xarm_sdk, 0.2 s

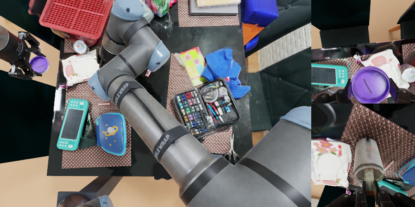R 554 196 121, -27 47 -84, -87 -50 0, 17. L 558 390 201, 0 0 -100, 100 -9 0, 67. Camera 330 -17 755, 17 0 -99, 0 -100 0
right.set_servo_cartesian([554.2, 195.8, 120.8, 179.9, 32.9, -60.3])
right.set_gripper_position(165)
left.set_servo_cartesian([557.7, 390.0, 201.0, -180.0, 0.2, 84.9])
left.set_gripper_position(646)

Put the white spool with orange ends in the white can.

right.set_servo_cartesian([555.0, 195.2, 106.4, 179.9, 32.9, -60.4])
right.set_gripper_position(289)
left.set_servo_cartesian([557.5, 390.2, 200.8, -180.0, 0.2, 84.9])
left.set_gripper_position(256)
